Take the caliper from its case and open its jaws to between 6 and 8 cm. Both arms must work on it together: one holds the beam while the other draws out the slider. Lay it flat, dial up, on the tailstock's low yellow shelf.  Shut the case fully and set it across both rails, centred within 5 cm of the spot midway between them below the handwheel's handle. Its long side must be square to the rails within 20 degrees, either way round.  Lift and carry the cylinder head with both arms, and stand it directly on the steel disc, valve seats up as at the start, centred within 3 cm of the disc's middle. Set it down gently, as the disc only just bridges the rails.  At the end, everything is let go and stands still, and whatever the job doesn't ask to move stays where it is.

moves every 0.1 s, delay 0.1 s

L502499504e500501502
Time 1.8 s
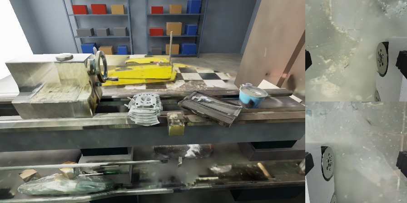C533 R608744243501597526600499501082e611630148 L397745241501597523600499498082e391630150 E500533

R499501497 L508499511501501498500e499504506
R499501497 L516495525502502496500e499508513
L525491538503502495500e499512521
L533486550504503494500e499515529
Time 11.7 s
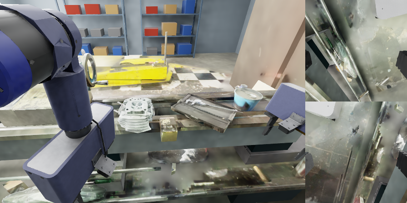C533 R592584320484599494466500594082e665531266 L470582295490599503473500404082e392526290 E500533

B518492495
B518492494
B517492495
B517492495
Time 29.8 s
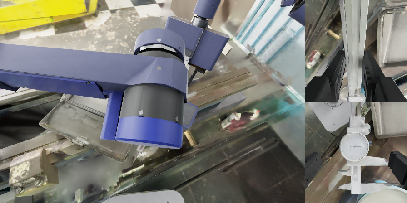C559 R527590319482592466411499545065e612535298 L513600293509598519411499546014e420533281 E494560

R497517493500500502493
R498514495500500501495
R498510496500500500495
R498508497
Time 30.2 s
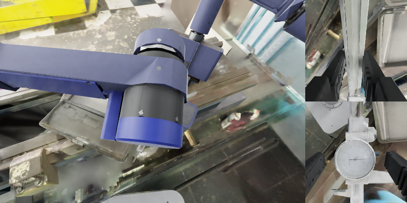C559 R525596316480592466411497545057e615539298 L513600293509598519411499546014e420533281 E494560

R499504498500500500477
R500501499500500500478
R500500500500500500490
R500500500500500500494
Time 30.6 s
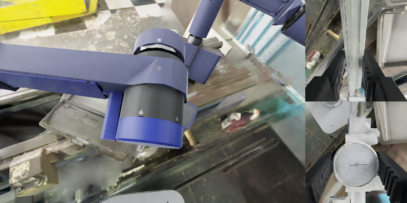C559 R525598316480592466411497545039e615540298 L513600293509598519411499546014e420533281 E494560

R500500500500500500494
R500500500500500500494
R500500500500500500504
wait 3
R498500497
R496500493
R494500489
R493500487
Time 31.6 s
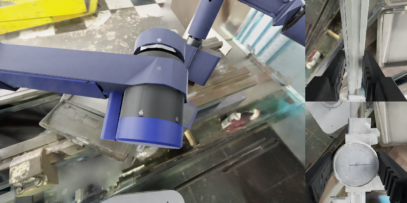C559 R524598314480592466411497545039e615540298 L513600293509598519411499546014e420533281 E494560

R493500487
R493500486
R494500488
R495500491
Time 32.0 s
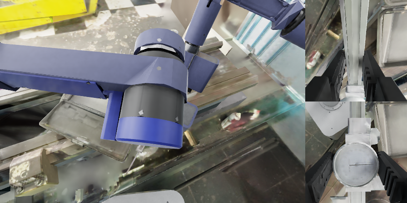C559 R521598308480592467411497546039e615540298 L513600293509598519411499546014e420533281 E494560

R497500496
hold
hold
hold
R500500499500500500517
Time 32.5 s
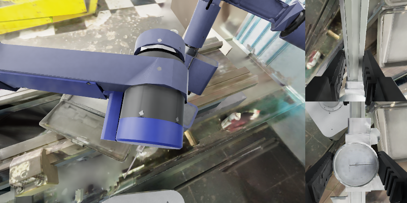C559 R521598307480592466411497546039e615540298 L513600293509598519411499546014e420533281 E494560

R500500500500500500517
R500500500500500500508
hold
hold
